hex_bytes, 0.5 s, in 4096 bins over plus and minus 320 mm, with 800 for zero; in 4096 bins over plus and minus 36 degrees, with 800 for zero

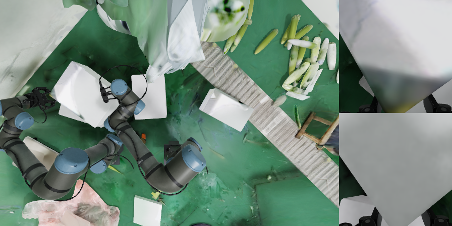R -331 1121 5, -32 94 -11, -28 1 96, 55. L -729 1124 -5, 37 91 19, 35 5 -94, 58. Camera 1565, 0 99 -10, 100 0 0

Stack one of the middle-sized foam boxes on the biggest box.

81B8128048257F67C97D17D78177E98258177DD72E
